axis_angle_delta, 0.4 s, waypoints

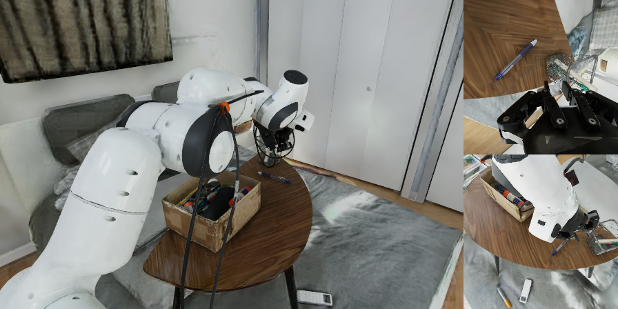R 831 74 119, 38 34 -86, 52 69 50, 32. Camera -49 -351 583, 72 53 -45, 57 -82 -5

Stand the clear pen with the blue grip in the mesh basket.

position: -1.9 -2.6 -2.5; rotation: 0.38 0.62 -0.69 35.9
